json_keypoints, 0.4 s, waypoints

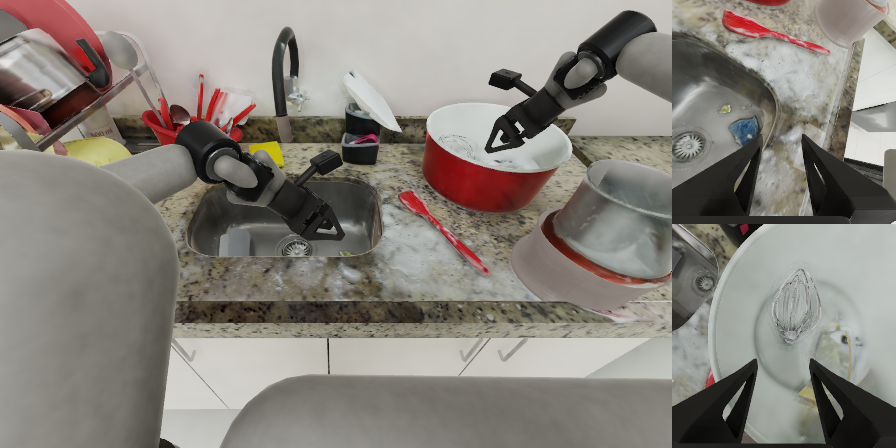R 642 -281 144, 35 30 -89, 65 -76 0, 61. L 446 68 78, 6 -70 -71, -85 -41 33, 46. Base. Camera 63 60 476, 71 0 -71, 1 -100 0
{"right": {"points": [600.7, -317.1, 250.5, 616.0, -250.5, 143.9, 668.8, -311.9, 143.9]}, "left": {"points": [438.5, 151.6, 163.2, 418.1, 54.3, 88.3, 474.1, 81.5, 66.7]}, "base": [0.0, 0.0, 0.000]}

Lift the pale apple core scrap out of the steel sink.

{"right": {"points": [547.9, -291.1, 297.9, 547.9, -218.6, 193.8, 616.0, -265.1, 194.0]}, "left": {"points": [438.6, 135.6, 155.5, 411.6, 56.8, 62.9, 476.7, 70.9, 56.1]}, "base": [-0.4, -0.2, 0.000]}
